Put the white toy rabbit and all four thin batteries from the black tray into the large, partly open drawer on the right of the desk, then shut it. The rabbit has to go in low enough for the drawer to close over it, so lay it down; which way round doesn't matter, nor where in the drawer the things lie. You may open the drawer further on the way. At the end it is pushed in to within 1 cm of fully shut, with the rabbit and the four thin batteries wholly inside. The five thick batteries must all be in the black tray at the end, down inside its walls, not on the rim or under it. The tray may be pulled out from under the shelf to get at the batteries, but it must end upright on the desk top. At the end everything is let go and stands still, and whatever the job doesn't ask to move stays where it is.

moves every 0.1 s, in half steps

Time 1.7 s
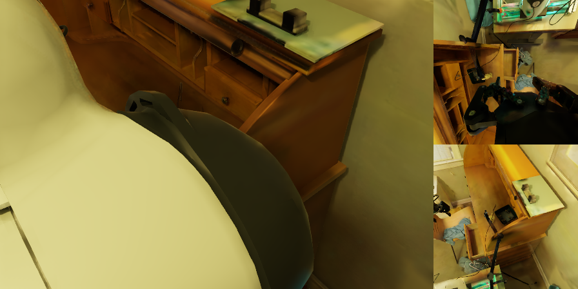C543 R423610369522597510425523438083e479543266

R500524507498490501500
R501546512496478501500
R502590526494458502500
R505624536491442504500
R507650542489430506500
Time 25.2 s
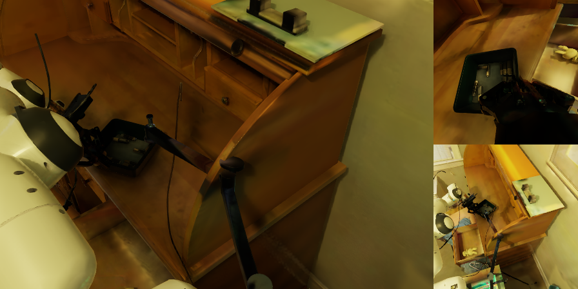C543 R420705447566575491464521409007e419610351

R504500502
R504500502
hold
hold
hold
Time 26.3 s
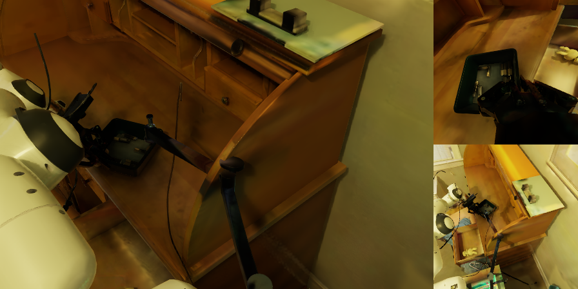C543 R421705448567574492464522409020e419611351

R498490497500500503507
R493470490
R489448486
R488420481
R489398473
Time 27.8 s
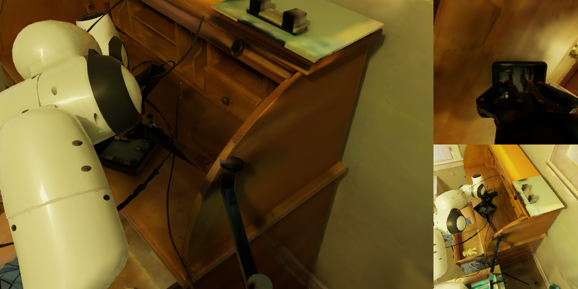C543 R440693466514599498464503407023e443587355

R481490512505496539500
R467488500504498525500
R458486494503500518500
R457486493504500512500
R462484493504500512500
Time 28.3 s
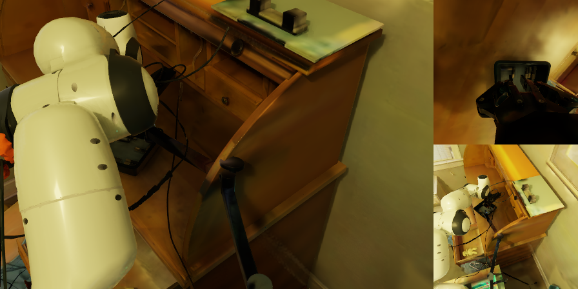C543 R439694468505600498465500406023e447587357

R471484495504502512500
R480486493503502510500
R488488491502502506500
R497494492
R501500494
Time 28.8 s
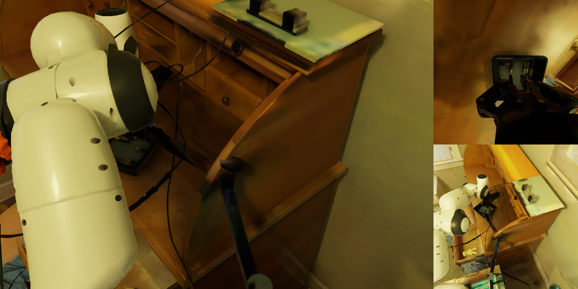C543 R436691467501600500465500406023e448584355

R502504499
R501504502
R501504504
R501502504
R501502504
R501502504
R501502504
R501502504
R501502504
R502528509
R502556513
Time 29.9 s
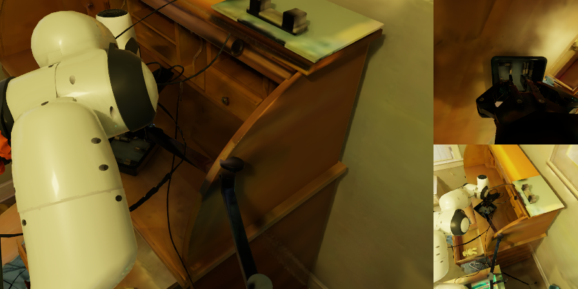C543 R436693467500600500464500407023e448584355

R504582515
R505600516
R504590515
R501572514
R498548514
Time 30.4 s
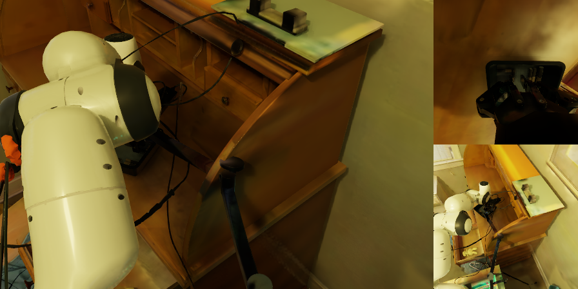C543 R438708467501600499464500407023e448591359

R497532512
R496516511
R496510511
R497504510
R497504510
R497504510
R497504510
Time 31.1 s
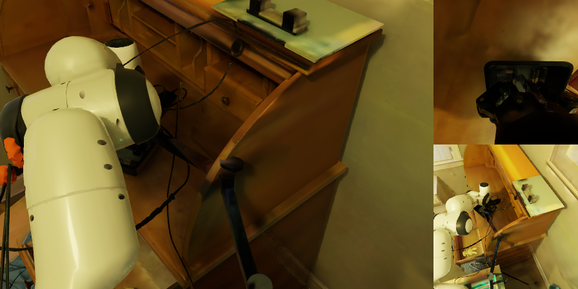C543 R437710467501600500464500407023e447594359

R499504508
R499504506
hold
hold
hold
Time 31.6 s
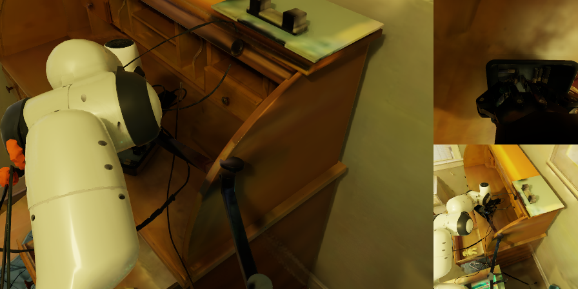C543 R437711469500600501465501407023e447595360

R500498497
R502498496
R501498494
R501498494
R501498494
R502498496
R500498497
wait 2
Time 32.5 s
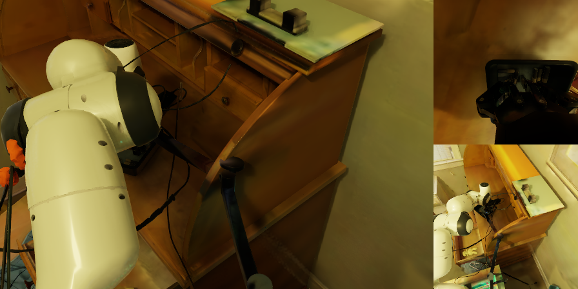C543 R437711468500600500465500407023e447595360

R499498498500502500477
R499498498500502500477
R497498500500500500480
R497498500499500498489
R499472498499500498490
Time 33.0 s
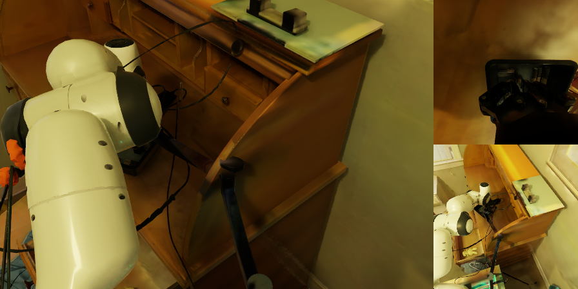C543 R437711468500600500464500407010e448594360

R500446500500500500490
R494400489
R489362476500502500490
R460380427499510498490
R435414381499518496490
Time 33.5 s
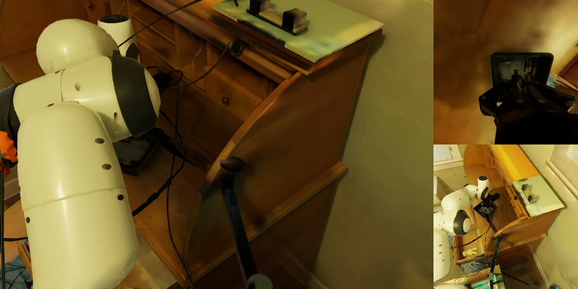C543 R433694467498600500463499407010e447585355

R415460338498524494490
R407490317500528493490
R416504310502528493490
R428504309504528495490
R441500309504526495490
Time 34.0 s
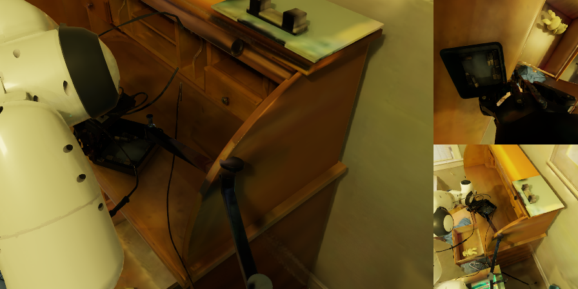C543 R413693438499600497450497413010e439568340

R449494310506526495490
R457510314506526495490
R461526319508528497490
R474572346508530497490
R484612376508532497490
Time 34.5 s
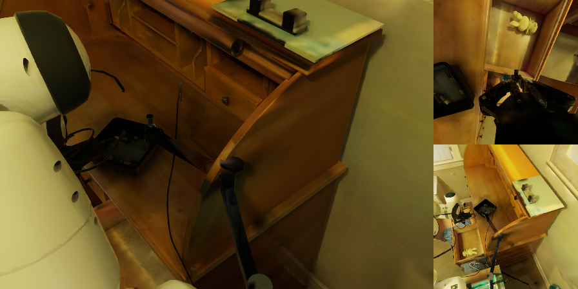C543 R402699408500600497437497423010e436559328

R496646418508530497490e460542530
R497670450506530498490e450576560
R498686474506528498490
R497694490506528501490
R494680502506520501490
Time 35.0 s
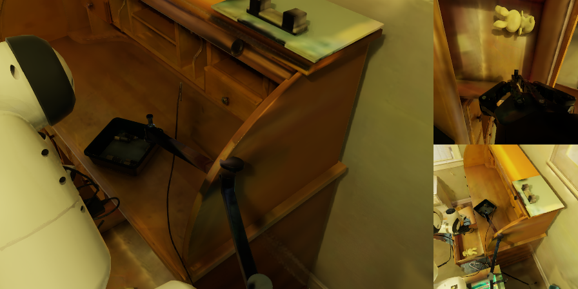C543 R402729396501600497425499434010e428570335

R488666511506514501490
R486628518504508502490
R483598520505506504490
R483558520505504504490
R482530519505504504490
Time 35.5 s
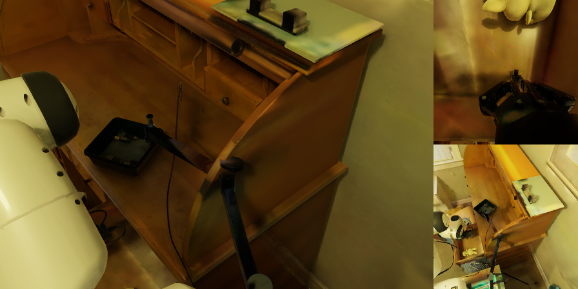C543 R403749396502600497423500436010e423586345

R484512515505504504490
R484504512505502504490
R488502507505502504490
R488504504505502504490
R492504503
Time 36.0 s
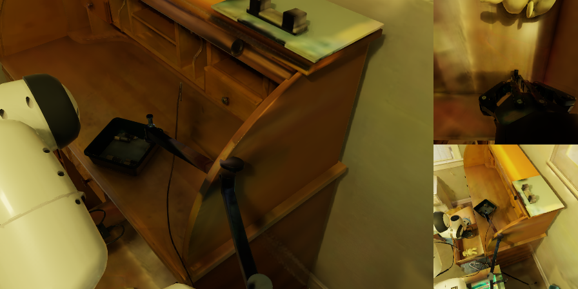C543 R401750397501600499423500436010e423588345

R496504501
hold
hold
hold
hold
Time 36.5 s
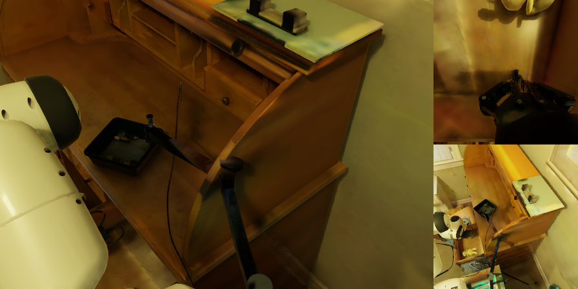C543 R401750398500600500422500437010e423588346

hold
R502496499499500498518
R502494499499500498518
R502468499499500498518
R502444499499500498509
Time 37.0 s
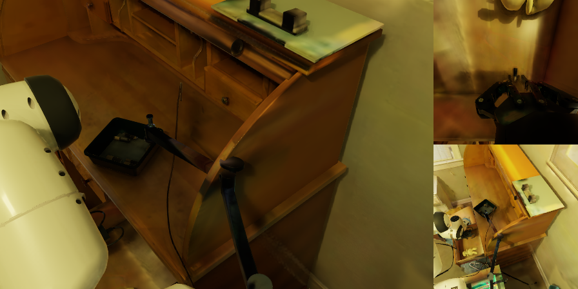C543 R400750398500600500422500437028e424587345

R502394499499498498500
R506352495496494498500
R510318493495486496500
R513298490493480498500
R517292490493474498500
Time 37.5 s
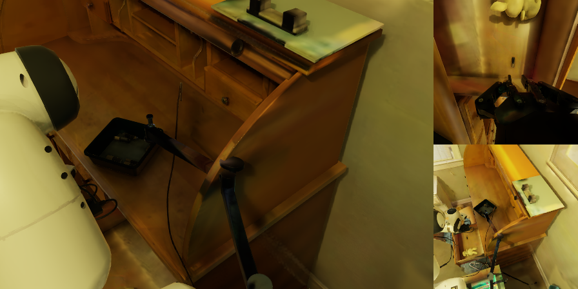C543 R398726402498600501425499434029e429572337

R521296492493472498500
R535310513493468498500
R544326535493466498500
R561374574493466498500
R573418610493466498500
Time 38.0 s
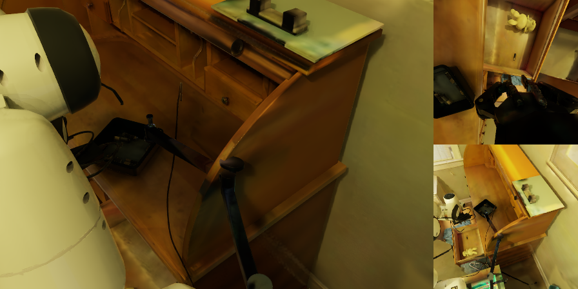C543 R402695410497600499437497422029e440557327

R587460638493468498500
R593488653493470498500
R595504656493470498500
R594512657493468498500
R592512651492468499500
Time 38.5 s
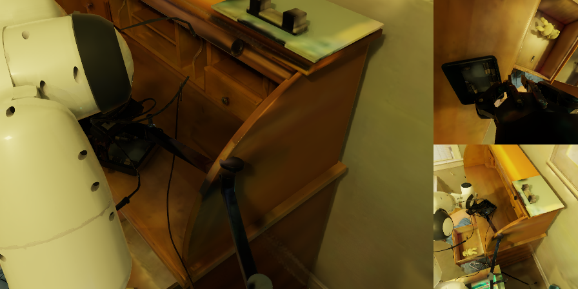C543 R422690436498600497450496414029e446563338

R591510647493468500500
R574506625493472500500e531588584
R557506602494476502500
R529504565494482502500
R511502537494486499500
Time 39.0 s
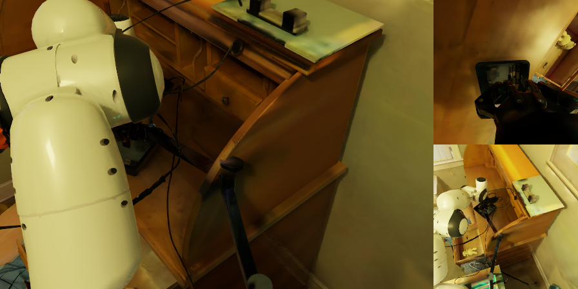C543 R436691455497600495460494409029e451574350

R496500518496490498500
R490498507496490498500
R493498500496492498500
R499496498495492496500
R502498499498494497500
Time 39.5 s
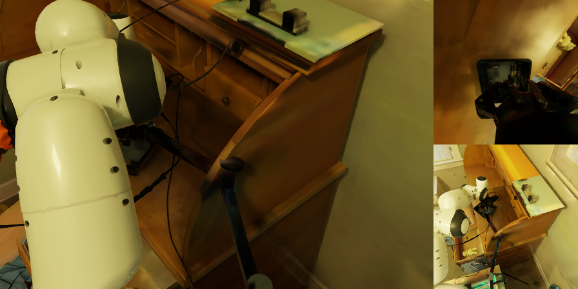C543 R435691457497600494463493407029e451577352

hold
hold
hold
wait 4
R500526500
R502552499
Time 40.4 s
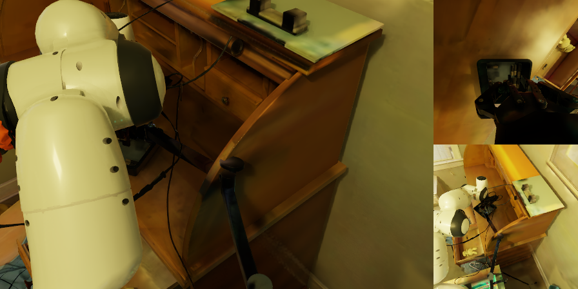C543 R435692456498600493464493407029e451578353

R501580502
R501598504
R499588508
R496572511
R494544512
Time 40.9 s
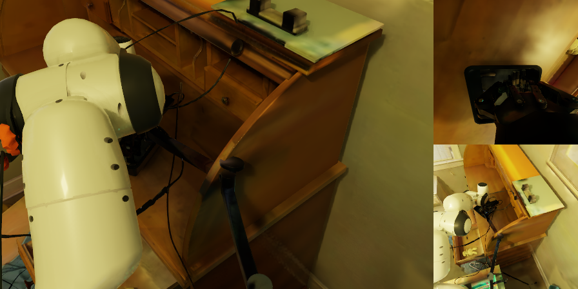C543 R436707455500600491464492407029e450584356

R494524515505502504500
R491510512505502504500
R492504509505502504500
R491502504504502505500
R490502500504502505500
R489504496504502505500
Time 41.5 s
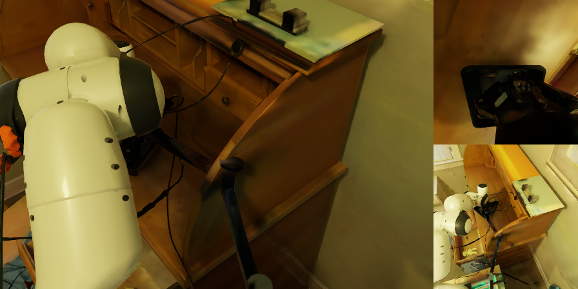C543 R435709455500600491465492407029e449586357

R490504493504502505500
R491504492
R491506492
R494508492505502504500
R495510494505502504500
